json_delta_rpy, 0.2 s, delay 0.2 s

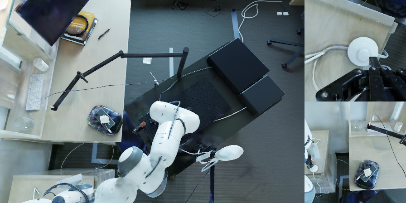R 669 32 39, 3 -1 -100, -96 27 -3, 0. Camera 197 93 1291, -16 -23 -96, -83 56 0

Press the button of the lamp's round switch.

{"arm": {"position": {"x": -0.8, "y": -0.3, "z": 0.0}, "rotation": {"roll": 0.2, "pitch": 0.0, "yaw": -0.1}}}
